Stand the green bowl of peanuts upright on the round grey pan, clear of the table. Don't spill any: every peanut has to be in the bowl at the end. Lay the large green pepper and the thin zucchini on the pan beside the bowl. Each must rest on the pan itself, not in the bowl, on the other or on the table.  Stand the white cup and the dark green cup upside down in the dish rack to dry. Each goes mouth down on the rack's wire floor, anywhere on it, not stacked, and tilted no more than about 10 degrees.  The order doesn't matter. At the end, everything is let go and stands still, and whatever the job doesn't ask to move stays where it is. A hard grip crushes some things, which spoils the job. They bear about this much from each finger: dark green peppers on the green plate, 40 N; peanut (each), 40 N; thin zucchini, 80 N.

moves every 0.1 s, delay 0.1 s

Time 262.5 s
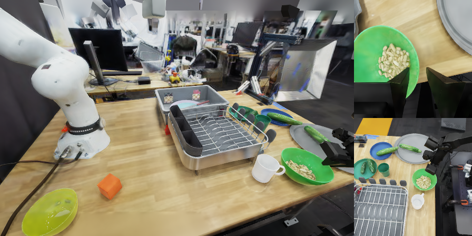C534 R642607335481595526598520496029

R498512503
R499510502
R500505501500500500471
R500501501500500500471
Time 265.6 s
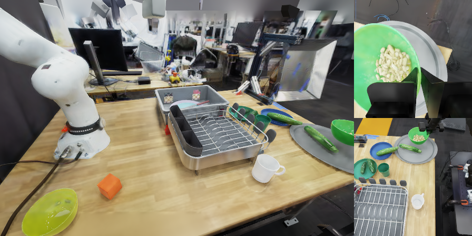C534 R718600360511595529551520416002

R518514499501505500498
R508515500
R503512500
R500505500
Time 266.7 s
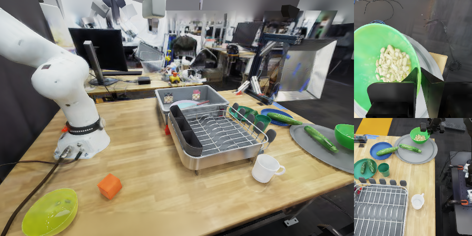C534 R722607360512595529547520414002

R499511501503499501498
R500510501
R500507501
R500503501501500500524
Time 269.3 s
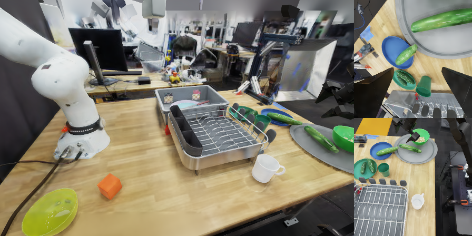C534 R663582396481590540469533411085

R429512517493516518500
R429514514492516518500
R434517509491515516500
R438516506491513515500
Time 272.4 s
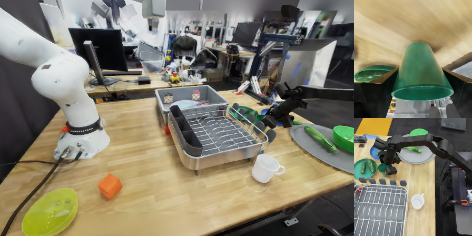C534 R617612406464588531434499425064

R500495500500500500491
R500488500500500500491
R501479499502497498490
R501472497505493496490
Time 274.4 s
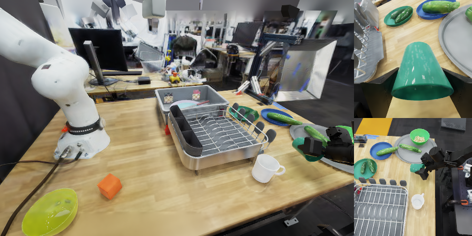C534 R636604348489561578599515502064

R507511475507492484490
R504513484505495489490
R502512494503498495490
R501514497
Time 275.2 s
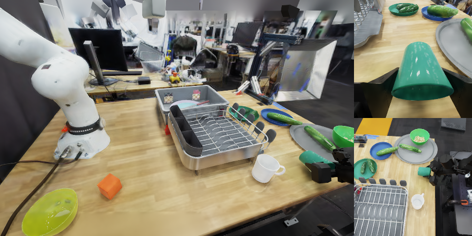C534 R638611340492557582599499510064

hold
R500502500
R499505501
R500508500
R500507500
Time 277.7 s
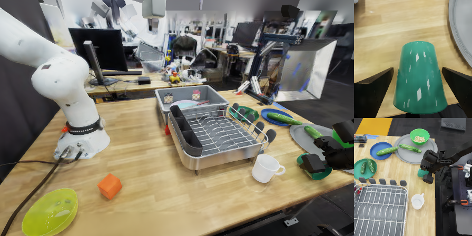C534 R638616341496592540599499511086

R500500501460500496500
R500498503459500496500
R499498502459500496500
R499497502465500496500
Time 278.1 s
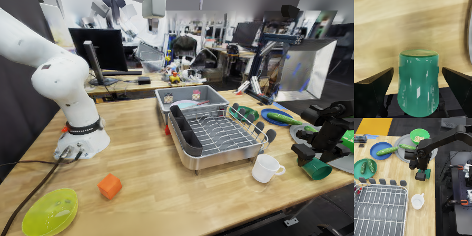C534 R638615342503597478599499511086

R500497501471500497500
R500499502481501498500
R500499502488500499500
R499500501494500500491
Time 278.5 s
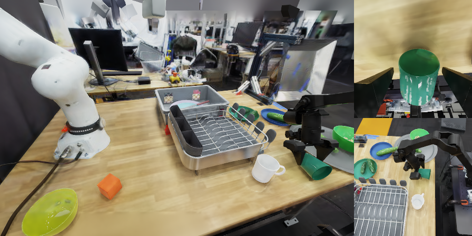C534 R638615343506587452599499511086

R500501501499500500491
R500500499500500500482
R499500499499500500482
R500500500499500500482
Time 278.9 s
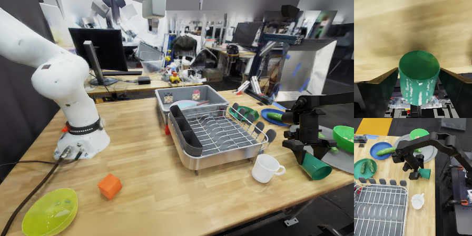C534 R638615343506586449599499511065

R500500500500500500482
R500500500500500500482
R500500499500500500482
R500500500500500500491
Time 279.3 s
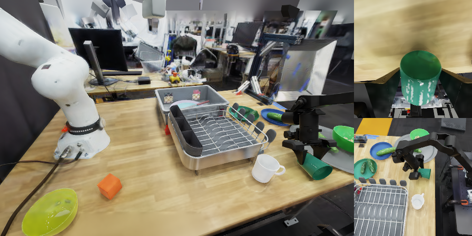C534 R638615343506586449599499511059

R500494500501500500491
R500488501503500500491
R498476503508500501490
R496466506512499502490
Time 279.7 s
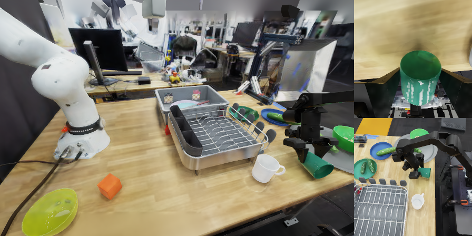C534 R638612343506587451599499511059

R489454515518497503490
R483448523523496504490
R474443530528494506490
R469442533530492507490
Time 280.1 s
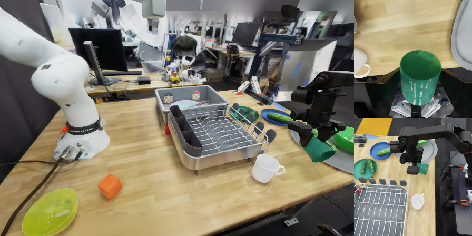C534 R632593350503597476599501515059

R461446537530491508490
R456452539529490509490
R449460540527489510490
R446465541526488510490
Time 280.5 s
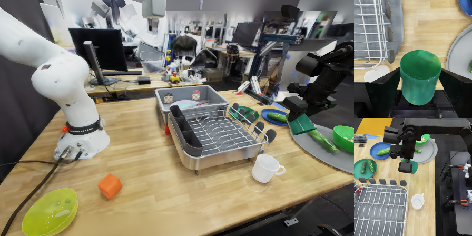C534 R614572368490597520595504530059

R441472540524488510490
R437479539522489509490
R434485535520489510490
R432488533519488510490
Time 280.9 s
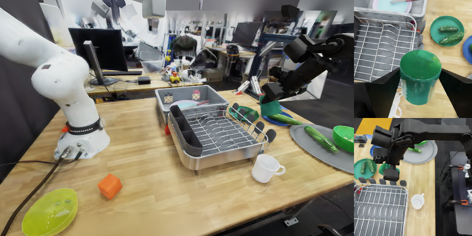C534 R592564381474586543589504545059

R430492529518488510490
R428494526517489510490
R427502521517489511490
R427508518516488511490
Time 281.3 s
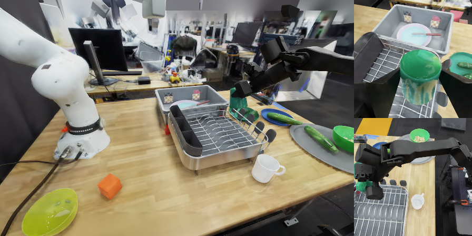C534 R560563394452566558579504561059

R429518512515489510490
R430524508514490510490
R440529503512491509490
R450531500509492507490
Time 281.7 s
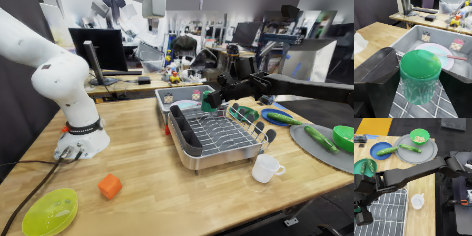C534 R532574397436547560569501572059

R468537500505495504490
R481538502503498503490
R491529501
R496520501
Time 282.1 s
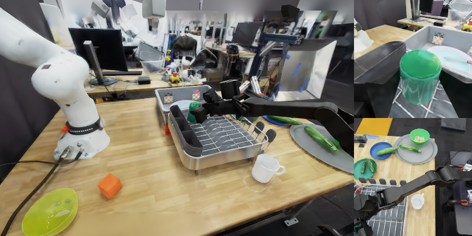C534 R523588397431541559565500576059

R499507500
hold
hold
hold
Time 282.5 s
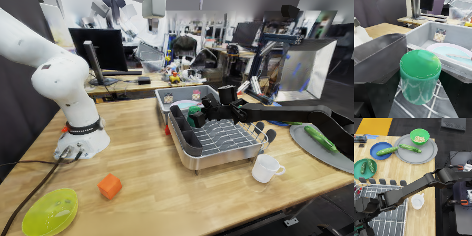C534 R523590397431541559565500576059

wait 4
R500504500
R500508500
R500512499
R501513499
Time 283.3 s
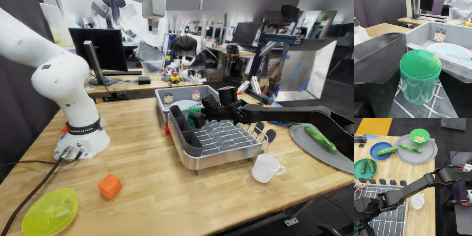C534 R523592396431541559565500576059

R501512500
R500509499
R499504499499500500528
R499501500499500500528
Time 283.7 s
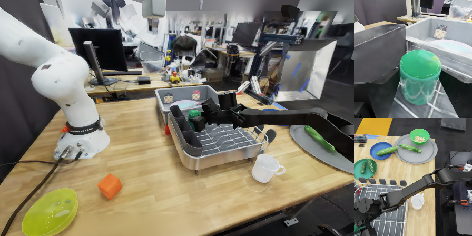C534 R523596396431541559565500576066

R499500500500500500520
hold
hold
hold
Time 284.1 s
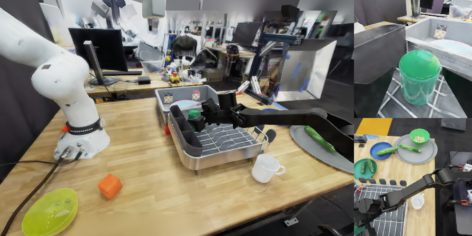C534 R523596396431541559565501576086

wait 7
R502494498
R503488496
R508476492500499498500
R511466487500499496500
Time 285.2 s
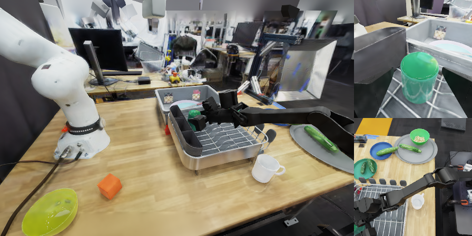C534 R525591395431542559565500576086

R516473480501498488500
R518483474502497481500
R524497464502493471491
R530502456503490465491
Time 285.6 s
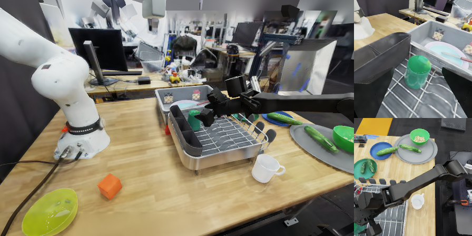C534 R532582385439556556558484580078

R539503449503486461482
R544504445502483459482
R549504445500481461482
R550504445500480463484
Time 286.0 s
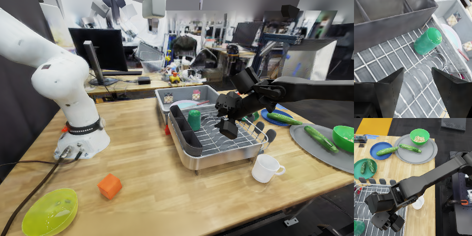C534 R546582366461579547526460588052

R552505447499479466482
R554505449497478467496
R555508451496477468500
R555510452495476468500
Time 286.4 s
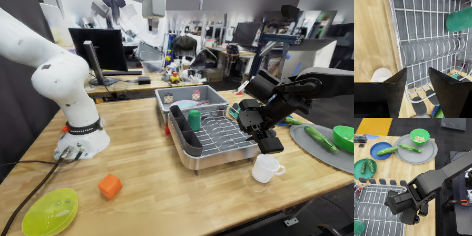C534 R570583343492593536473463589028

R551516459495478472500
R546520465495481476500
R534524475496486483500
R525525483497491489500
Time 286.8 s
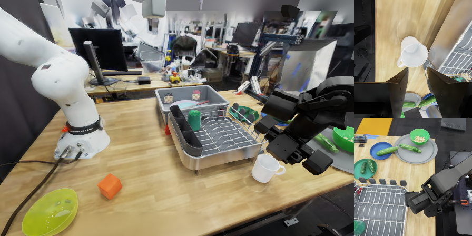C534 R587588330512595530443481580033

R512522493498495495500
R505518500
R501509502
R501503500
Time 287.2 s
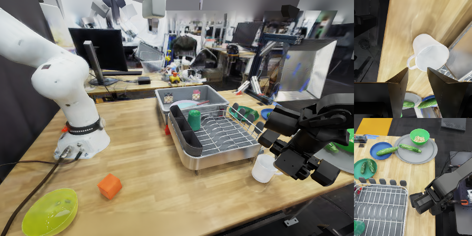C534 R591595327516594529437487576033

hold
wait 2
R500503500
R500507500
R500516501
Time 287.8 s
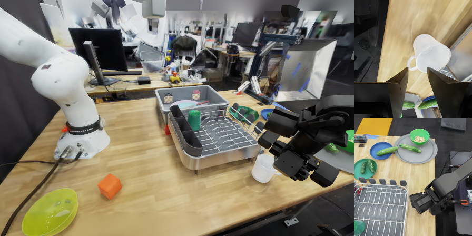C534 R591597327516594529437487576033

R500522503499499500500
R501522503
R501518503
R500512502
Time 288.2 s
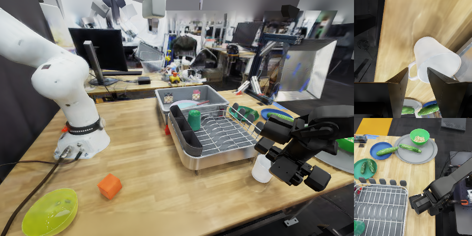C534 R592604328516595529436488576033

R501509501
R501505501500500500491
R500503500500500500491
R500501500500500500484
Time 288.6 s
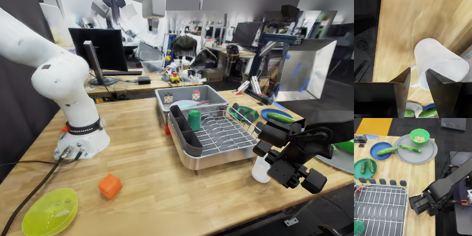C534 R592607329515594529436487576023

R500500499500500500486
R501500499500500499488
hold
hold
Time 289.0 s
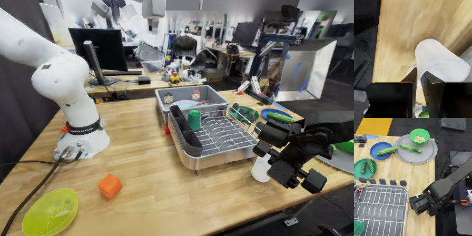C534 R592607328516594529436488576003

hold
R500494501
R500489500
R500476500
R501465499
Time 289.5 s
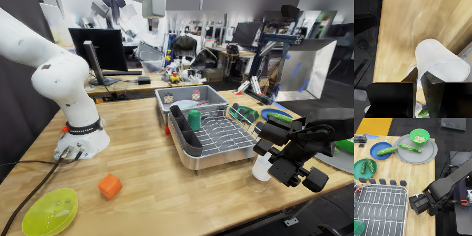C534 R591604329516594529436488576003

R505449499502503503500
R510440497502505504500
R512443499504511507500
R514450501505514509500
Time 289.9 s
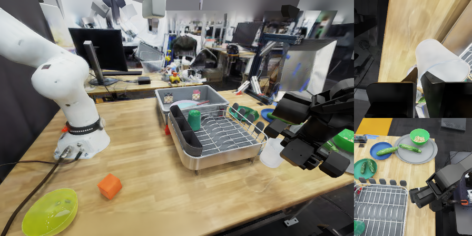C534 R594581328513594531442482579003

R512467505506518512500
R510479509507519513500
R512493513509525517500
R514500516511530521500
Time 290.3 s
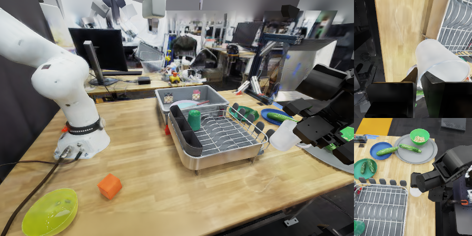C534 R598572331507593536466468588003

R518507518512534525500
R520509519512536528500
R523512517512537531500
R525514516513536532500
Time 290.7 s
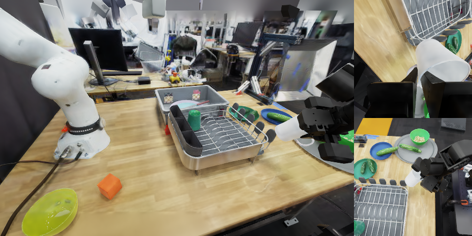C534 R606574338497586551524451584003

R527515512513534532500
R529515509513534533500
R530515506514533534500
R532517503514531535500
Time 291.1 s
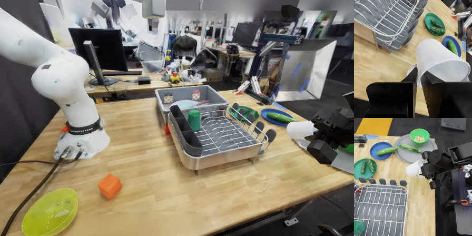C534 R617580343491571570579462549003

R529522502514526532500
R525527502513522529500
R516535502509515520500
R510540502505510513500
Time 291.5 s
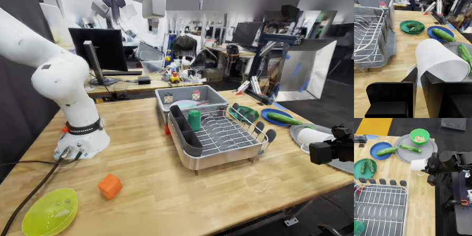C534 R628590344493554584599495511003

R505540498502504506500
R503539495
R502529494
R502518494
